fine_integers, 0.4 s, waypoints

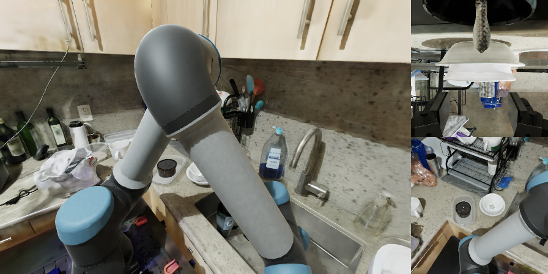R 443 -92 87, 25 93 -26, -97 26 0, 50. Camera 3 -397 579, 63 66 -42, 73 -68 3
44253,-9218,8655,-11791,15333,9013,4981

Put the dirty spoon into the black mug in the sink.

done
